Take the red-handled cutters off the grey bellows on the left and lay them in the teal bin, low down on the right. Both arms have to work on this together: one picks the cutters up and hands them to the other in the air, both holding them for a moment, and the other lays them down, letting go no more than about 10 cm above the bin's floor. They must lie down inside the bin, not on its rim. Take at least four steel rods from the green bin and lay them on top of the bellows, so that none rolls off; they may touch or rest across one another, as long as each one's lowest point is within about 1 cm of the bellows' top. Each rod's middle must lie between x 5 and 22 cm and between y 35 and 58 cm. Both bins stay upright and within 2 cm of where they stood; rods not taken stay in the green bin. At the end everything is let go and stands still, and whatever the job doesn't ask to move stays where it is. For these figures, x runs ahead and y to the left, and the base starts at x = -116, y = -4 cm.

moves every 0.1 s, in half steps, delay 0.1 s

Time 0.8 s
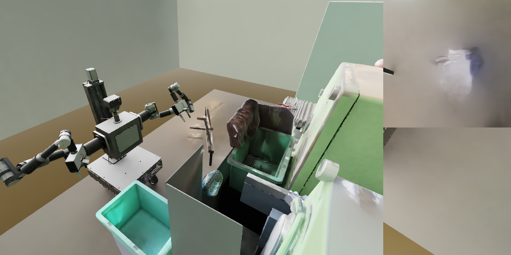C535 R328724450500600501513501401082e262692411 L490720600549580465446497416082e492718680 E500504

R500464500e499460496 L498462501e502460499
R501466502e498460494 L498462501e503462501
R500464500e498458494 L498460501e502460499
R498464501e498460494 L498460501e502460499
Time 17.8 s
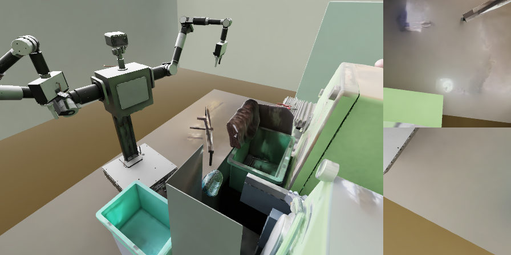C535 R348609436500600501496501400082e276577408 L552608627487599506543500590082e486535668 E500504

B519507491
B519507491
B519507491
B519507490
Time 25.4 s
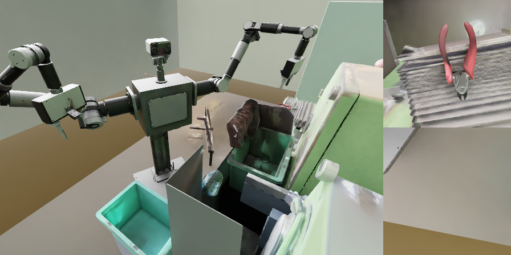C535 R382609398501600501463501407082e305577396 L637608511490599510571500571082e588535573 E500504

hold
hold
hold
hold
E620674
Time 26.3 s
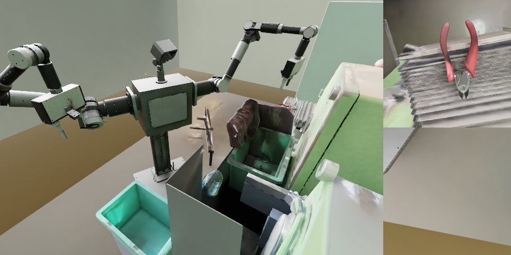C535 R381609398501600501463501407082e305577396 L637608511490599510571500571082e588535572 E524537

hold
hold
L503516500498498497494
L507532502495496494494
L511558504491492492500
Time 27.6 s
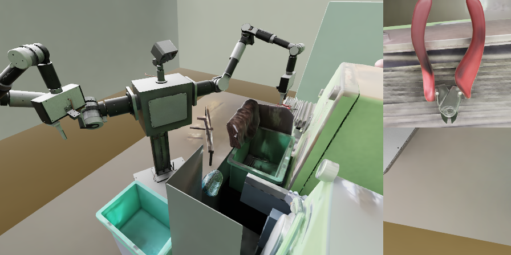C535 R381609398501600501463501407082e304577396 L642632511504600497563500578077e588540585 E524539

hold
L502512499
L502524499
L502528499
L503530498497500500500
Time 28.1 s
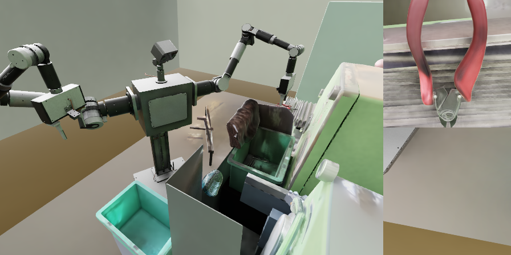C535 R381609398501600501463501407082e304577396 L643635511505600496563500578077e589540585 E524539

L504528499
L503526500
L502514499500500500460
L499504498500500500460
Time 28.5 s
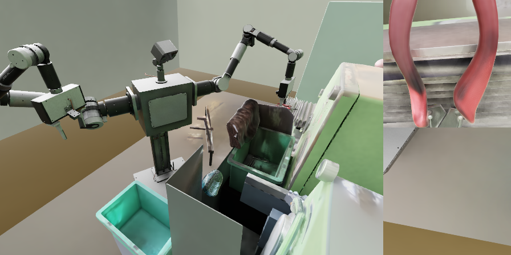C535 R381609398501600501463501407082e304577396 L643640511505600495563500578064e591541585 E524539

L500498500500500500460
L500498500500500500460
L500500500500500500460
L500500500500500500460
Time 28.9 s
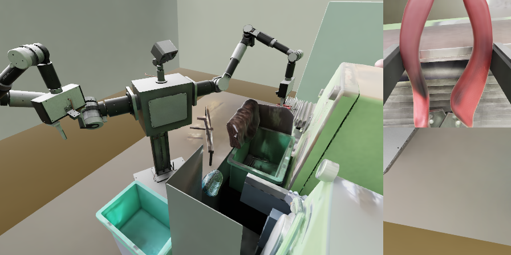C535 R381609398501600501463501407082e305577396 L643641511505600495562500578047e591541585 E524539

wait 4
R512498503500498500500 L500480500
R525496506500496497500 L499460498
R543490509499490496500 L487432487
R558486512499486496500 L473412476
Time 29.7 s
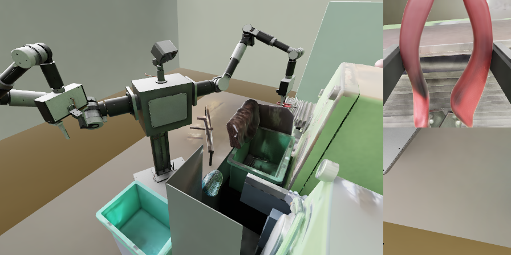C535 R385608399502600501465501406082e307575395 L642636511504600496562501578047e589540584 E524539

R578484517501482494500 L452404459
R590482520502480493500 L433404446
R596480521501480492500 L426408439500504497490
R599478521499478493500 L426410439
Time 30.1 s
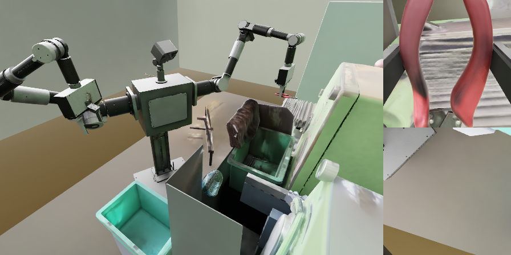C535 R402605403507600502478503402082e318567391 L631616501505600495563501578047e581534580 E524539

R599478521499478493500 L417424438499512498490
R600480522501478492500 L412436438497520500490
R598480524501478492500 L403454437494530499490
R598480524499478493500 L399468435493538498490
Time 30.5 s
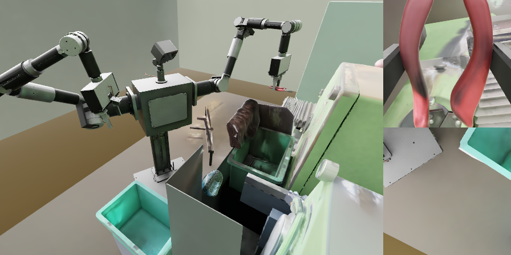C535 R426600408514599504497505400082e336559387 L610599486504600492573503568047e573529574 E524539

R600480522499478493500 L391486434492548499490
R600480522501478492500 L384496432490558500490
R600482522501476492500 L381500434490562500490
R600482522501476492500 L381502434490564500490
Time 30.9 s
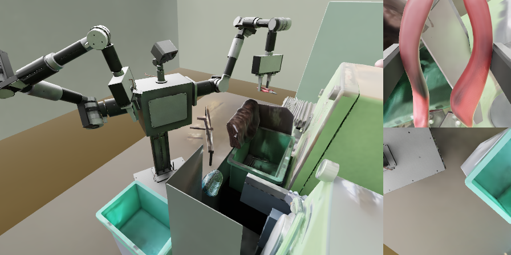C535 R447595413519598507514505401082e354555384 L585597471499599484594506533047e574529571 E524539

R598480524501478492500 L381504434490566500490
R598480524501478492500 L381504434488566502490
R600480525501478492500 L381504434488566502490e531500439
R600480525501478492500 L381504434490566500490
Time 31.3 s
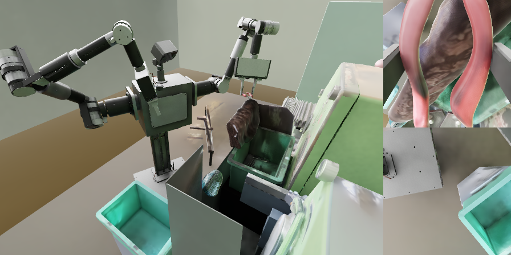C535 R465592417524597511529504404082e370553384 L563598459491597479599507490047e578529563 E524539

R601480524499478493500 L379504433490566500490
R600482522501480494500 L381504434490564500490
R591484524502482493500 L382504436490562500490
R582484522502482493500 L385504436491558502490
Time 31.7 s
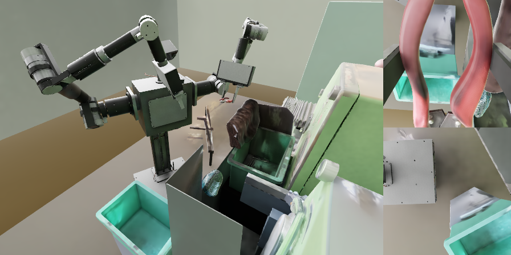C535 R486587421527595516543502410082e389553387 L538599444480595478582504443047e580528546 E524539

R567488516501486494500 L401506446493548501490
R557490516499488496500 L415506455494540499490
R540492512500492497500 L441502468497526500490
R526496507500494497500 L461502477498516501490
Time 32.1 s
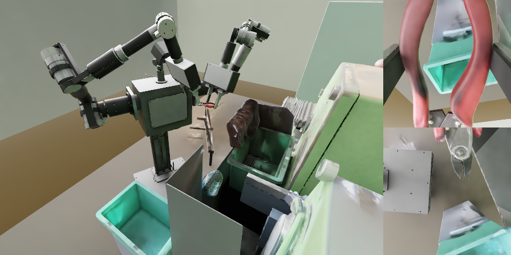C535 R500585424530594519552501415082e400553390 L518599434473594481559501419047e577529530 E524539

R512498503 L481502489498508501490
L496500498
hold
hold
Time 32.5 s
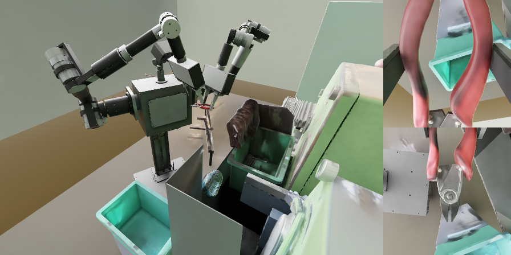C535 R502584425530593519554500416082e403554391 L514600431471594482555501416047e576529525 E524539

R505516503500500500490
R511532507500500500490
R513544507
R515550509
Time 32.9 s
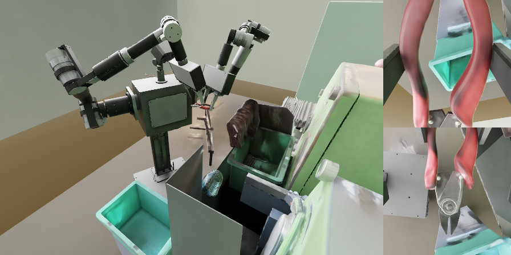C535 R504588426531593520554500416073e403555390 L514600431471594482555501416047e576529525 E524539

R512544508
R509536505
R506518501501500502460
R501506502501500502460
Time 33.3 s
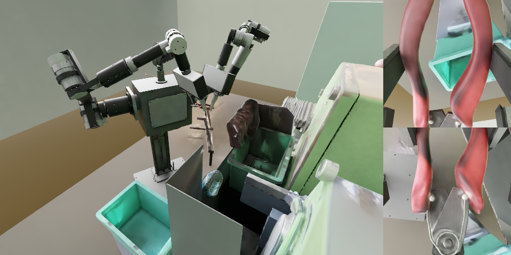C535 R507596427531593520554500416060e405558388 L514600431471594482555501416047e576529525 E524539

R501500502500500500460
R500500500500500500460
R500498500500502500460
R500498500500502500460
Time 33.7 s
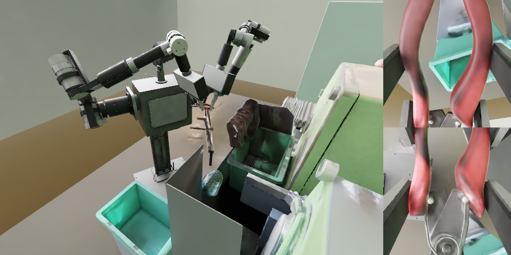C535 R507597427530593520554500416041e405558388 L515600432471594482555501416047e576529525 E524539

hold
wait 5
L500500500500500500516
L500500500500500500516
L500500500500500500509
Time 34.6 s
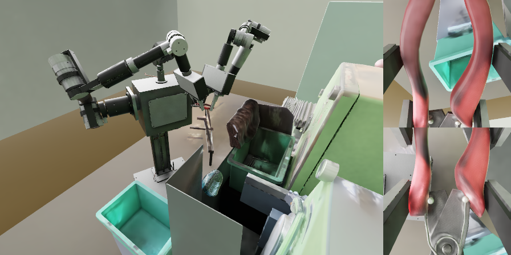C535 R507597427530593520553501415041e405558388 L515600432471594482554501416063e576529525 E524539

hold
hold
hold
R484498490 L507484502502500499519
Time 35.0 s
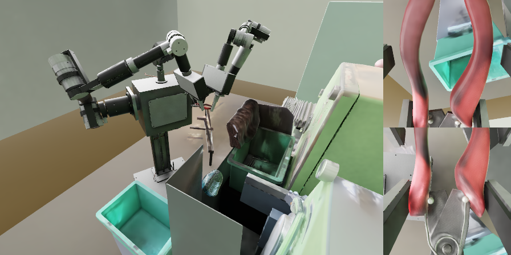C535 R507597427530593520553501415041e404558387 L515600432471594482555501416062e576529525 E524539

R468496477 L512468506502500499520
R448506452499516498490 L534468498503496495505
R434518433499530496490 L555470492505494491500
R423532413501546494490 L585486478512490486500
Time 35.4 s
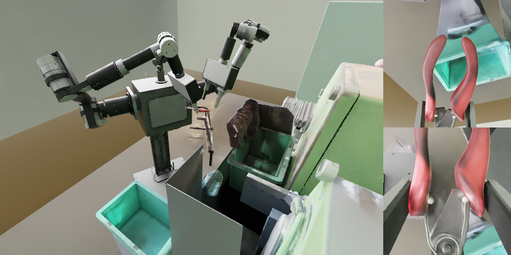C535 R499598421533593518547500412041e395559384 L519594432473595484555501417081e575529525 E524539

R419542401499556493490 L607500471518486481500
R413546398499558493490 L621508465520484477500
R415546399499560493490 L625508464521484475500
R417546400499562493490 L627508463521482475500
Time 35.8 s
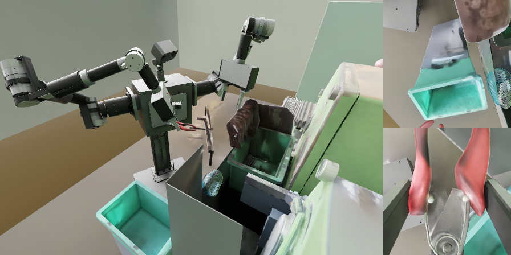C535 R482607400541591502507499400040e369560378 L542593426490599494564502423081e571530516 E524539

R416546401499562493490 L628508462521482475500
R420552406499554493490 L625512464521484475500
R424558407498550494490 L622516464521484475500
R433570413499542496490 L600534469519484479500
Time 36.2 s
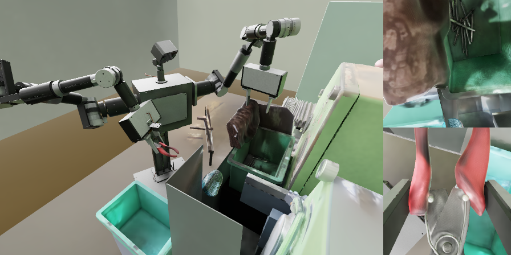C535 R466618380542589482464499407040e347563379 L570595419508599510573501432081e567536500 E524539

R441576419499534496490 L580556475518486483500
R450586428500526497490 L548566487514490486500
R458594434502518499490 L528570493511492491500
R467590449502512499490 L512554498506494495500
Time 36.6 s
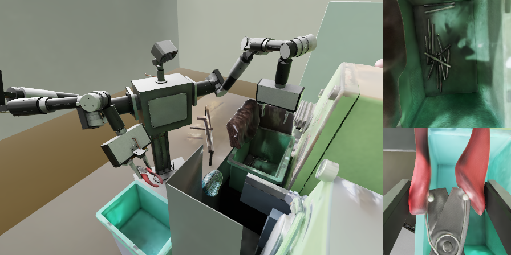C535 R453637361539587471442499419040e336570378 L585608415518595524579500439081e566544486 E524539

R476580460502506499490 L506540501505496496500
R486556476 L501520502
R492538483 L500504500
R497518493
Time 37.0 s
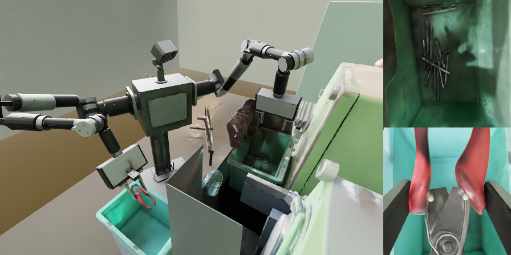C535 R449650355538588471439500421040e332576376 L585613415519595526580500440081e566545484 E524539

R499506498
hold
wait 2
R500520500
R502542499
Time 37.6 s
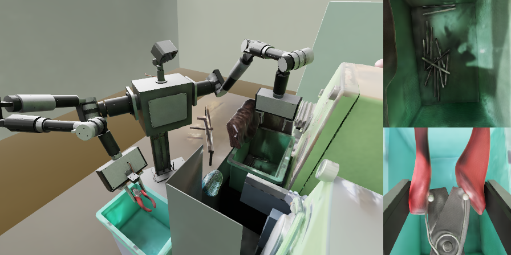C535 R450652354539587470439500420040e332578375 L585613415519595526580500440081e566545484 E524539

R502580499
R502608499
R498632501
R501642502
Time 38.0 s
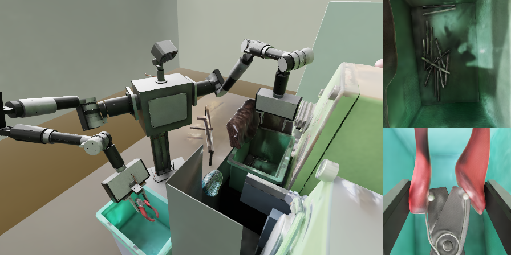C535 R450669353539587470439500421040e335583372 L585613415519595526580500440081e566545484 E524539

R500646503e541546467
R499644506e543550468
R497638505
R497632505
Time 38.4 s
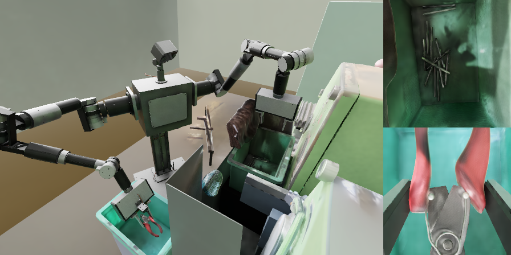C535 R451699354539587470440500420040e342593366 L585613415519595526580500440081e566545484 E524539

R497606505
R497582505
R500560503
R501546502
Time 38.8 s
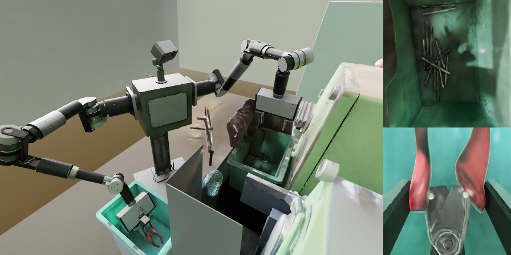C535 R450720354538588471440500420040e348605362 L585613415519595526580500440081e566545484 E524539

R500540503
R500536503
R498520501
R498504501
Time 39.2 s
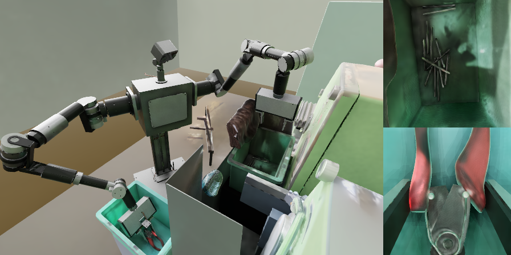C535 R450728354538588471440500420040e350610361 L585613415519595526580500440081e566545484 E524539

hold
hold
R500500500500500500530
R500500500500500500530
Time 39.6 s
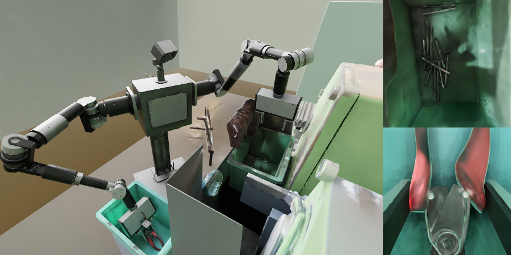C535 R450729355538588471440500420049e350611361 L585613415519595526580500440081e566545484 E524539

R500498500500500500520
R500498500
hold
hold
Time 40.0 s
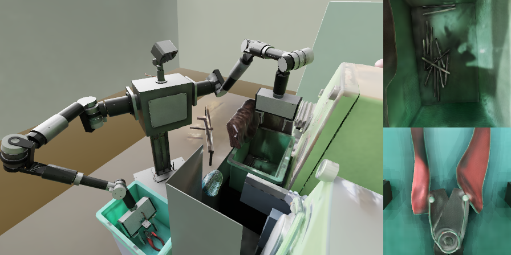C535 R450729354538588471440500420069e350611361 L585613415519595526580500440081e566545484 E524539

R500478500
R500456500
R502414496
R502382499
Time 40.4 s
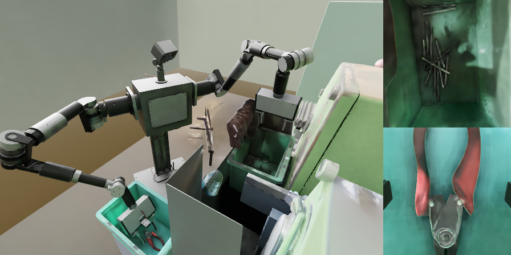C535 R450722354538588471439500421069e348606362 L585613415519595526580500440081e566545484 E524539

R502364493
R503354495
R503348495
R503350495
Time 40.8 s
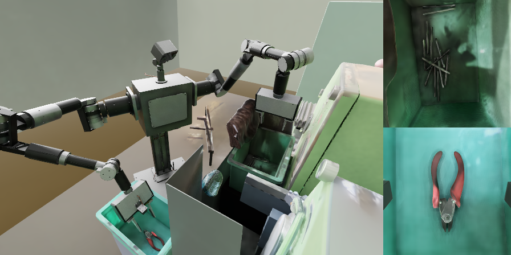C535 R450690354538588471439500421069e341589368 L585613415519595526580500440081e566545484 E524539

R503370495
R502388496
R500422497
R503448498
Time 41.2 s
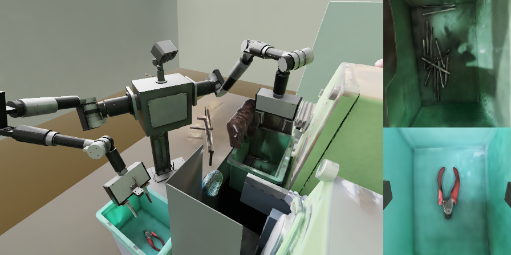C535 R450669354538588471440500420069e336581373 L585613415519595526580500440081e566545484 E524539

R502474499
R502492499
hold
hold
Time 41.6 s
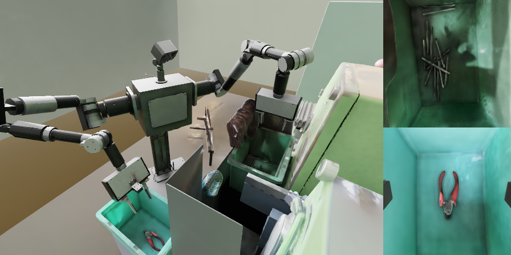C535 R450665354538588471440500420069e335579374 L585613415519595526580500440081e566546484 E524539

L498508501498490501500
L496518501498482501500
L493532501498468501500
L491546502497454500500
L488556504497444500500
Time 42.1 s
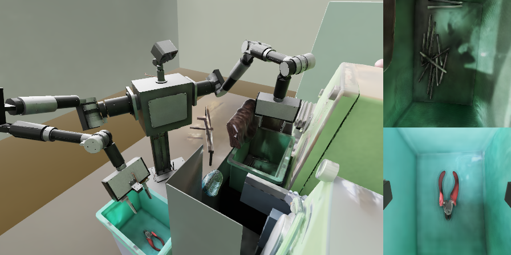C535 R450665354538588471440500420069e335579374 L584618415514595527590499457081e567547483 E524539

L487560506497438500500
L488562504497436500500
L488562504497436502500
L487562506497438502500
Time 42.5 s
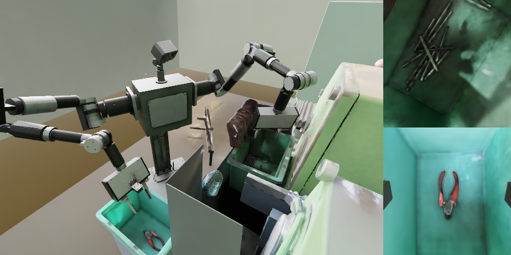C535 R450665354538588471440500420069e335579374 L581631415501596528600498503081e569548482 E524539

L488558504497440500500
L490570503497452500500
L493582503498464501500
L495582504500480500500
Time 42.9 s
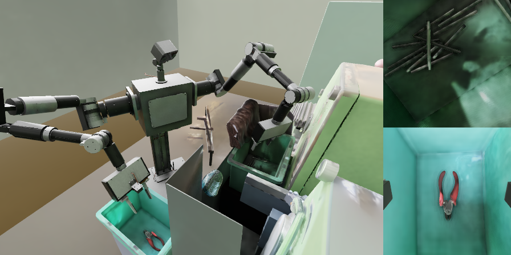C535 R450665354538588471440500420069e335579374 L579646415490597523591500542081e571549482 E524539

L498580504500494500500
L498558504
L498540504
L500520500
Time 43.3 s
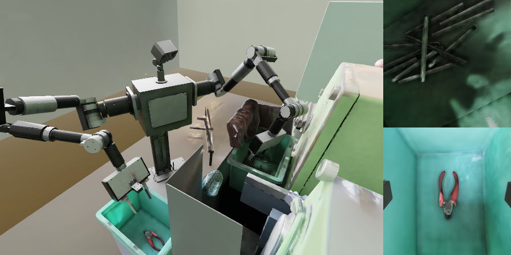C535 R450665354538588471440500420069e335579374 L578661416488597522588500547081e573552480 E524539

hold
hold
hold
L495514497499500498460
